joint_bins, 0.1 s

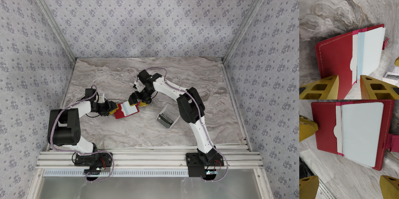R joints 40 129 106 -54 -36 20, 304 81 74, -24 57 -79, 32 -72 -62, 70. L joints 2 89 39 -20 42 -28, 291 208 41, 28 -65 -71, 28 -65 71, 22. Camera -167 -1 955, 50 0 -87, 0 -100 0

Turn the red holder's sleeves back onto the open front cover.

128 128 128 128 128 128 191 128 129 128 129 128 128 60
